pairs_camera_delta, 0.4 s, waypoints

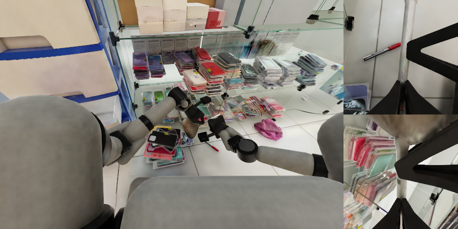R 204 32 642, -20 -32 93, -45 -81 -38, 2. L 164 42 651, 66 58 49, 26 43 -86, 5. Base. Camera 727, 0 -69 -72

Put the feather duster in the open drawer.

R: position x=-1 y=-1 z=-1 rotation rx=+0.5 ry=-0.2 rz=-0.1 grip=+28 | L: position x=-1 y=+1 z=+2 rotation rx=+0.0 ry=-0.3 rz=+0.3 grip=-5 | base forward=+0 left=+0 turn_left=+0.0
